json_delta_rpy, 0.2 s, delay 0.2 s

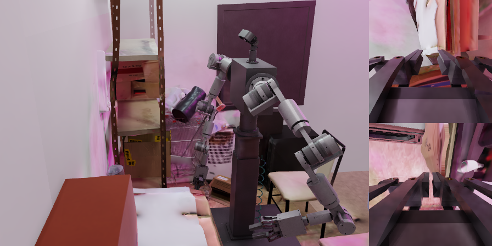R 189 -397 -290, 22 1 -98, 98 0 22, 6. L 106 690 164, 89 -25 -38, -36 10 -93, 31. Camera 514 1774 1060, -10 -93 -34, -99 11 0

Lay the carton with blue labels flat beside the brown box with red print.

{"right": {"position": {"x": 5.7, "y": -4.6, "z": 14.7}, "rotation": {"roll": -0.3, "pitch": -1.0, "yaw": 0.4}, "grip": 0.00}, "left": {"grip": 0.43}}
